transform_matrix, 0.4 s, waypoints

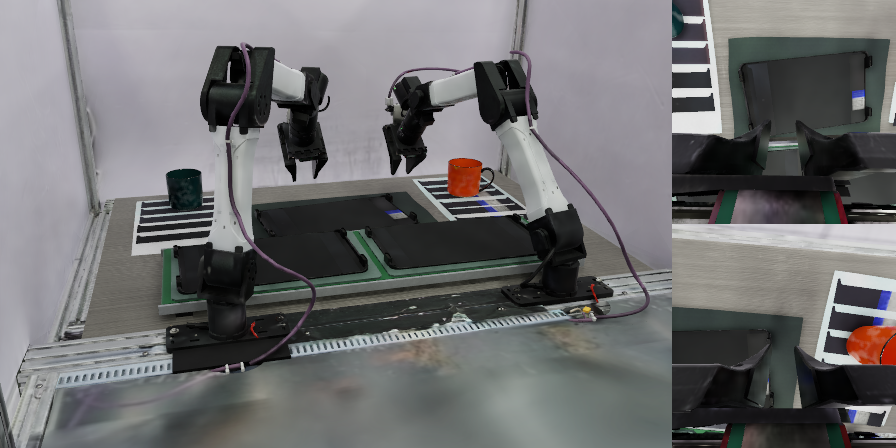R 558 -186 91, 66 7 -75, 9 -100 -1, 38. L 411 96 147, 67 -8 -74, -2 -100 8, 38. Camera -914 343 565, 90 -22 -38, -24 -97 0
right matrix: 0.746 0.088 0.660 0.558 0.058 -0.996 0.067 -0.186 0.664 -0.011 -0.748 0.091; gripper: 0.038
left matrix: 0.739 -0.021 0.673 0.411 0.041 -0.996 -0.076 0.096 0.672 0.084 -0.735 0.147; gripper: 0.038

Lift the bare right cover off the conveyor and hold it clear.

right matrix: 0.774 0.114 0.623 0.560 0.081 -0.993 0.081 -0.178 0.629 -0.012 -0.778 0.086
left matrix: 0.758 -0.008 0.653 0.366 0.043 -0.997 -0.061 0.058 0.651 0.074 -0.755 0.128
